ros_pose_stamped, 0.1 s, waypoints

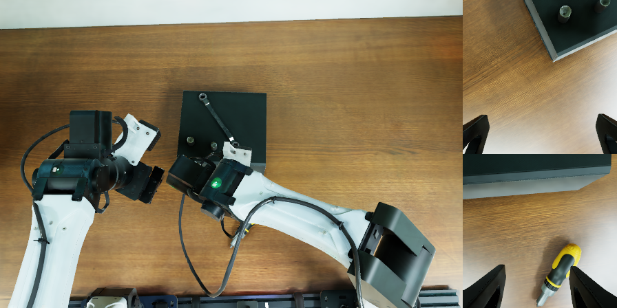R 230 24 108, 27 -10 -96, -18 -98 5, 52. L 269 208 179, 35 -20 -92, -48 -88 1, 90. Camera 28 29 896, 35 0 -94, -3 -100 -1
right_pose: {position: {x: 0.2304, y: 0.0242, z: 0.1076}, orientation: {x: 0.985, y: -0.086, z: 0.142, w: 0.038}}
right_gripper: {position: 0.0516}
left_pose: {position: {x: 0.2694, y: 0.2082, z: 0.1791}, orientation: {x: 0.948, y: -0.244, z: 0.199, w: 0.055}}
left_gripper: {position: 0.0897}

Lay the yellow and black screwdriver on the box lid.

right_pose: {position: {x: 0.1964, y: 0.0076, z: 0.0909}, orientation: {x: 0.948, y: -0.268, z: 0.164, w: 0.045}}
right_gripper: {position: 0.0522}
left_pose: {position: {x: 0.2693, y: 0.2087, z: 0.1799}, orientation: {x: 0.947, y: -0.247, z: 0.199, w: 0.051}}
left_gripper: {position: 0.0899}
